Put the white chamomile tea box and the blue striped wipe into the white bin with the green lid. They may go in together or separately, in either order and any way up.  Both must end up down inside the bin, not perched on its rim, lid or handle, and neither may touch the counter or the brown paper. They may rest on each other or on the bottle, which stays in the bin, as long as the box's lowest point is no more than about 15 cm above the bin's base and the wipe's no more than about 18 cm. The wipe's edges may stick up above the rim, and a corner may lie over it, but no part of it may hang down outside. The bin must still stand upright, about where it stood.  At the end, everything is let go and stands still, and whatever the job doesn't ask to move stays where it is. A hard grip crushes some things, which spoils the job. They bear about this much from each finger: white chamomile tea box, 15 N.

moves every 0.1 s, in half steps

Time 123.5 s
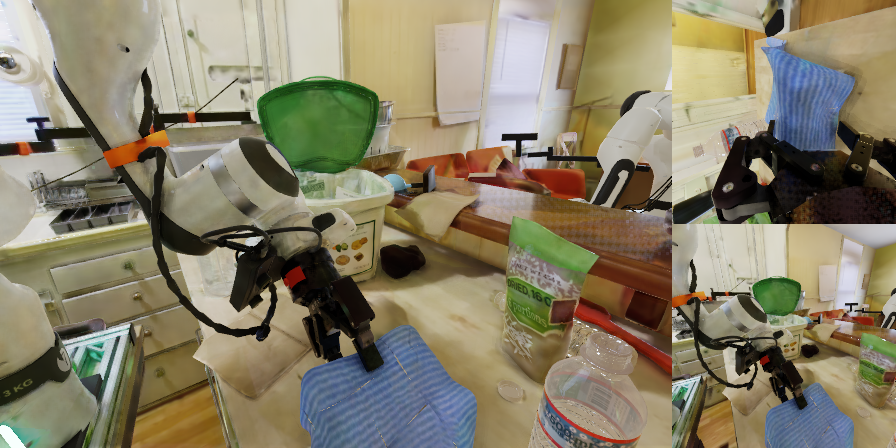C521 R506583324543564436464577552089e405453343

R510510485
R509506489
R506502492
R505500494
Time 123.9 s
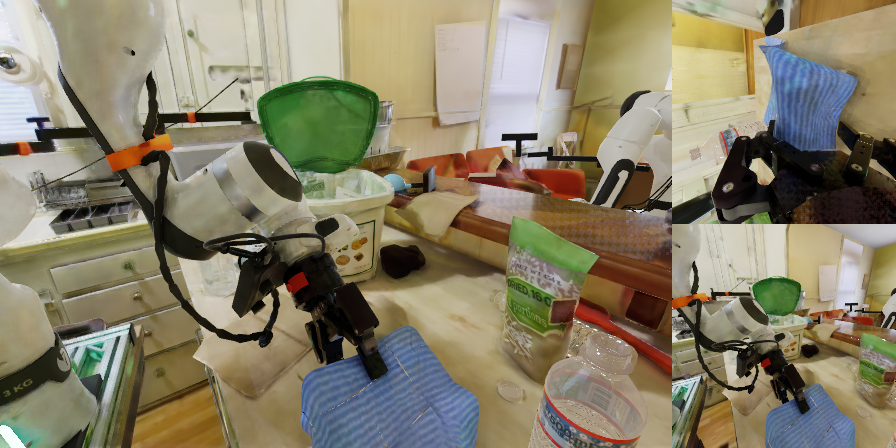C521 R507584323543564436464577552089e406453343

R504498495
R502498494
R502498497
hold
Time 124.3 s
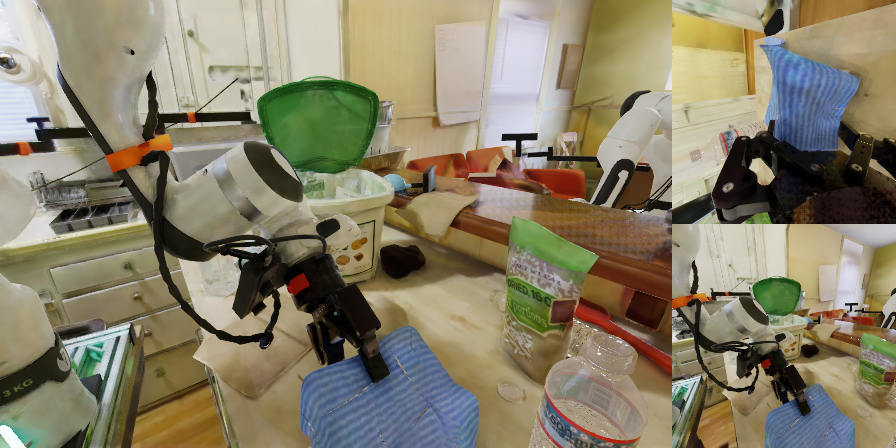C521 R508584322543564436464577553089e406453343

hold
hold
hold
hold
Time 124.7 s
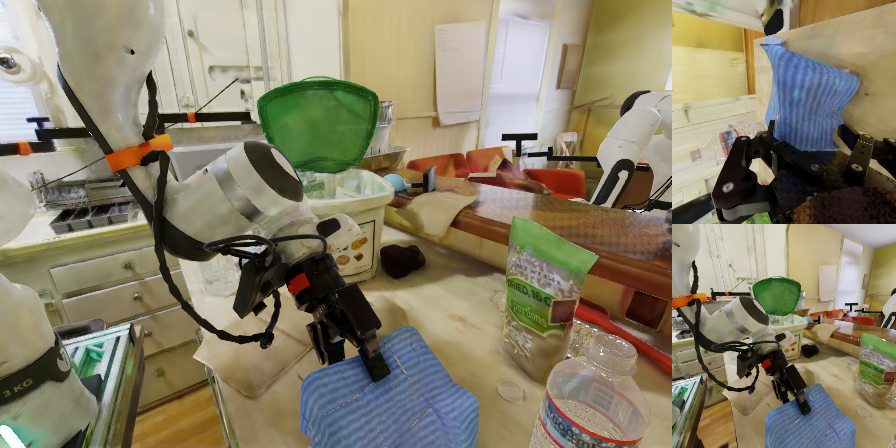C521 R508584323543564436464577553089e406453343

hold
hold
hold
hold
R501500496497500498500
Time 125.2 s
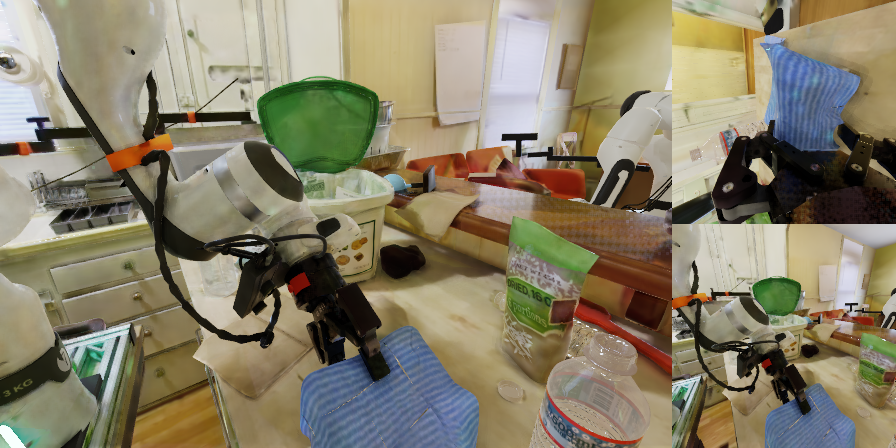C521 R508584323543564436464577553089e407453343

R502502494494500495500
R503504490489500491500
R504506485485500490500
R503508487483500492500
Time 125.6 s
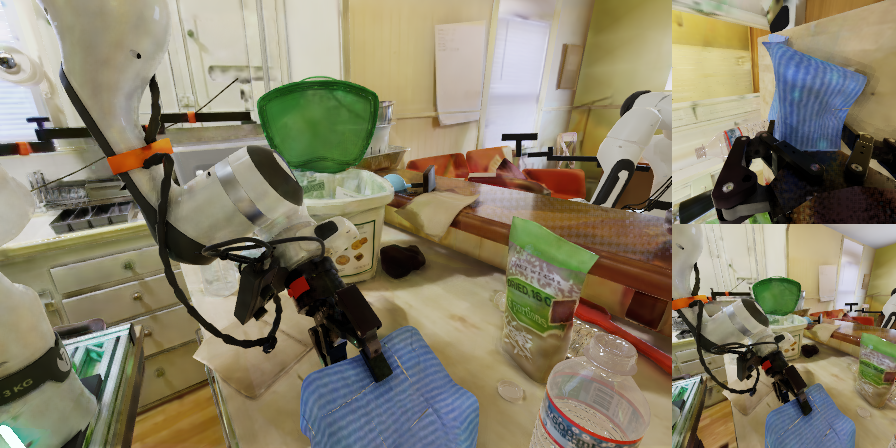C521 R509584322546560434467580550089e408454344

R503508490483502492500
R502504494489502494500
R502500497493502497500
R504498498
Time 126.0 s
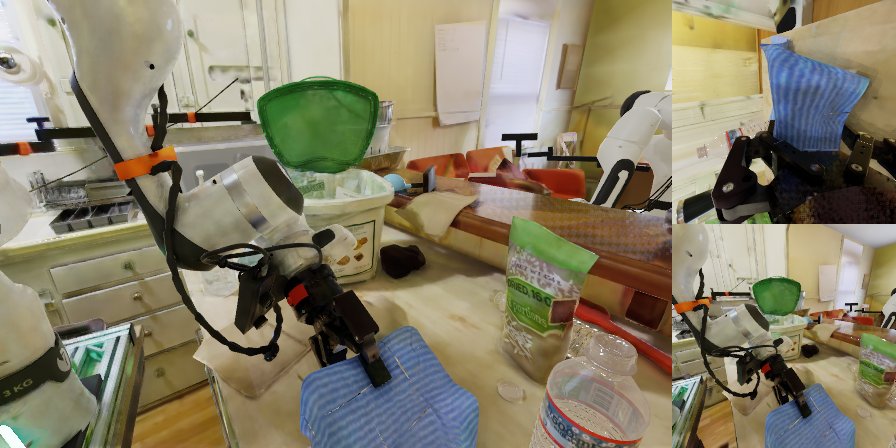C521 R509586321547556432469583547089e410454345

R502496497
R501496498
hold
hold
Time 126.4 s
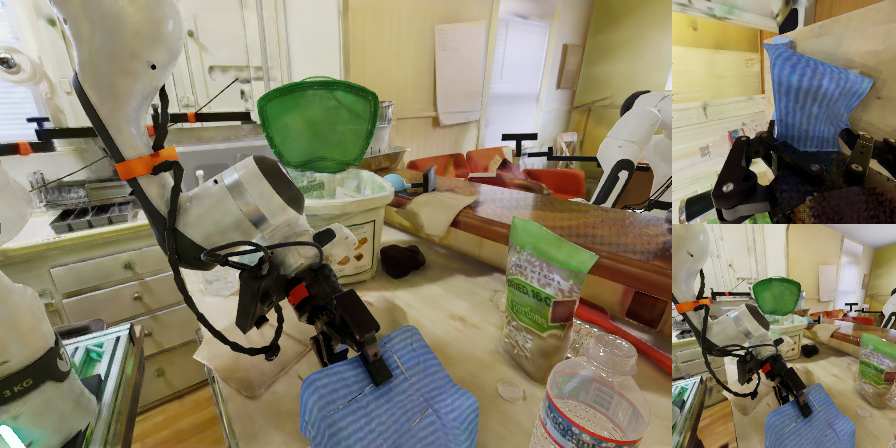C521 R509585321547555431469584545089e410455345

hold
hold
hold
hold
hold
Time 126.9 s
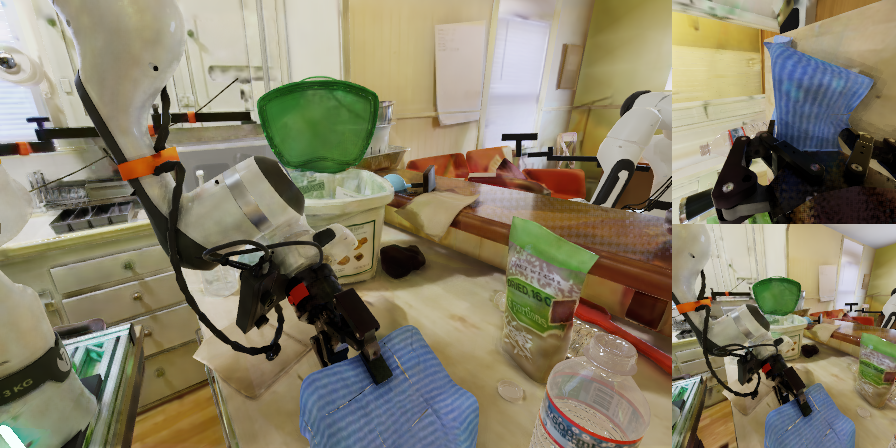C521 R509585321547554430469584545089e411455345

R500500497500500500460
R500500497500500500460
R498500499500500500460
R498500499500500500460
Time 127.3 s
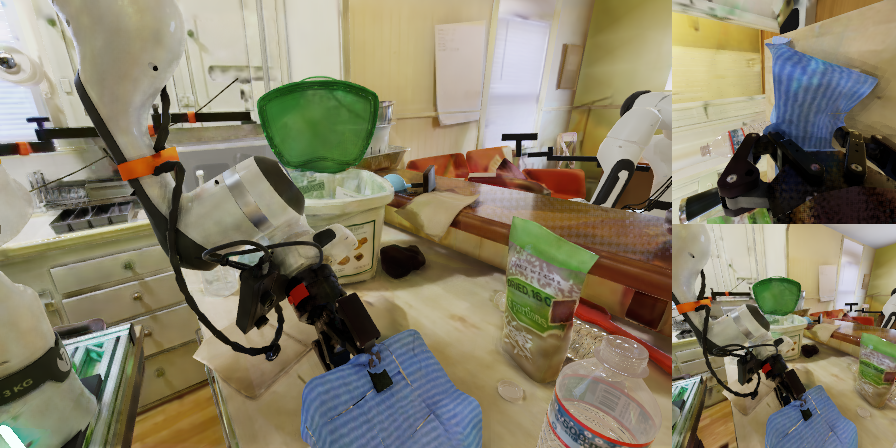C521 R509585321547554430470584545074e411455345

R500500500500500500460
R500500500500500500460
R500500500500500500460
hold
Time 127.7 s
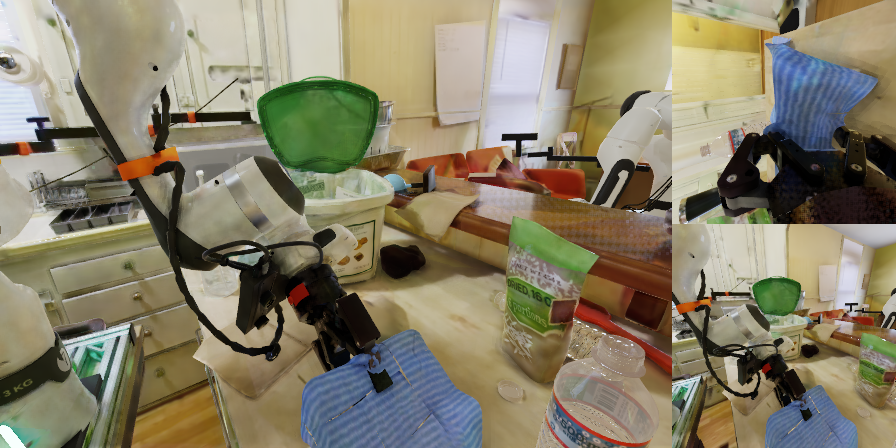C521 R509585321547554430470584545074e410455345

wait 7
R491480508506500499490
R483460517510502500490
R474432526516504500490
R465410531522506502490
